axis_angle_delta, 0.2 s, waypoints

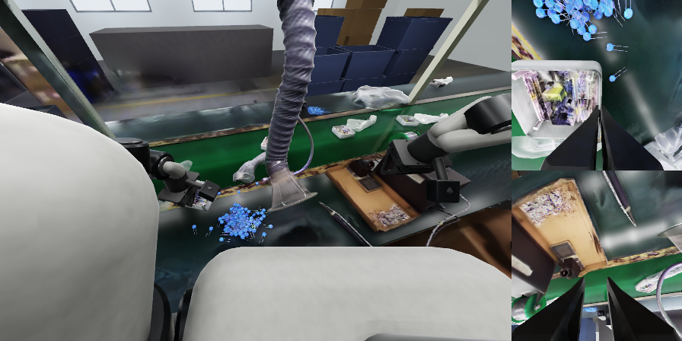R 353 -296 226, 29 -1 -96, 2 100 0, 26. L 328 258 107, -2 -1 -100, -97 26 2, 2. Base. Camera 63 60 529, 69 -1 -72, 0 -100 1

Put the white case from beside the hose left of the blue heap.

right position: 0.0 0.0 0.0; rotation: 0.72 0.03 -0.70 0.1; gripper: 2.6
left position: -3.2 3.3 -0.1; rotation: 0.00 -0.07 -1.00 13.4; gripper: 0.0
base: 0.0 0.0 0.0
